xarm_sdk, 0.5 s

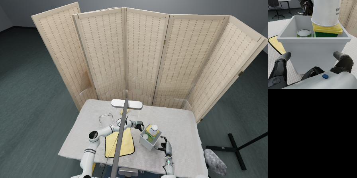R 359 -239 179, 54 76 -36, 82 -57 0, 96, tips 15 66 146, 11 155 153, -3 82 90, -22 83 86, -36 84 75. L 447 -106 186, -51 -67 -53, 84 -26 -48, 1, tips -8 99 107, 11 105 139, 17 78 86, 32 81 77, 49 80 70. Camera -59 -43 1279, 69 4 -72, 7 -100 1
right.set_servo_cartesian([359.1, -239.4, 178.9, 179.4, -69.1, 55.5])
right.set_gripper_position(776)
right.move_thumb(15.1, 65.9, 146.0)
right.move_index(11.2, 155.5, 153.2)
right.move_middle(-3.0, 81.8, 89.6)
right.move_ring(-21.8, 82.9, 85.9)
right.move_little(-36.3, 83.6, 75.4)
left.set_servo_cartesian([446.8, -105.8, 186.0, -138.0, 44.5, 104.8])
left.set_gripper_position(5)
left.move_thumb(-8.3, 99.4, 106.9)
left.move_index(10.6, 105.3, 139.4)
left.move_middle(16.9, 78.3, 85.6)
left.move_ring(31.7, 81.1, 76.7)
left.move_little(49.2, 80.2, 69.6)

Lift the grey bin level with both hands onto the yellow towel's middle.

right.set_servo_cartesian([369.4, -163.7, 201.9, 178.9, -71.5, 68.6])
right.set_gripper_position(759)
right.move_thumb(15.1, 65.7, 146.0)
right.move_index(11.3, 155.6, 153.1)
left.set_servo_cartesian([421.2, -64.2, 207.0, -135.3, 46.9, 113.1])
left.set_gripper_position(0)
left.move_thumb(-8.2, 99.4, 107.1)
left.move_index(10.6, 105.1, 139.3)
